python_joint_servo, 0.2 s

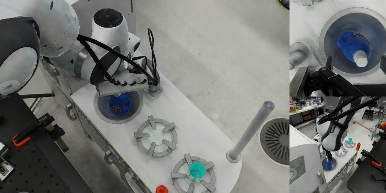R joints 18 69 0 -91 -4 160 -42, 592 201 86, 1 -1 -100, -90 44 -2, 76. Camera 323 -274 1052, 29 37 -88, 79 -61 0
arm.servo_j([0.320, 1.196, 0.004, -1.588, -0.065, 2.798, -0.739])
arm.gripper.move(0.076)

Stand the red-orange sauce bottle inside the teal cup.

arm.servo_j([0.278, 1.062, -0.009, -1.778, -0.059, 2.820, -0.747])
